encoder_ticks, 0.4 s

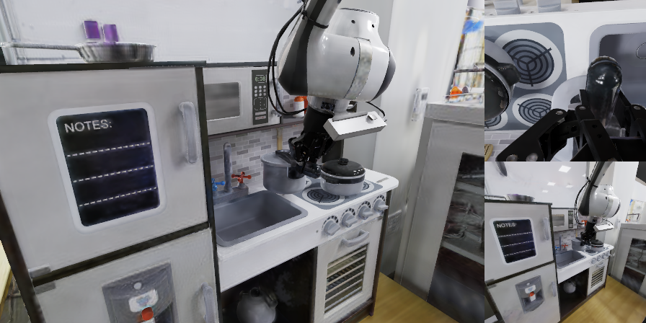R joints 7 20 -18 -126 28 164 -31, 622 -143 119, 35 -3 -94, 9 100 0, 30. Camera 160 331 353, 80 -50 -32, -54 -84 -4
2128,2280,1838,614,2371,3912,1695,30

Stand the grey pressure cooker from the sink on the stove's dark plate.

2263,2399,1694,718,2317,3898,2011,0
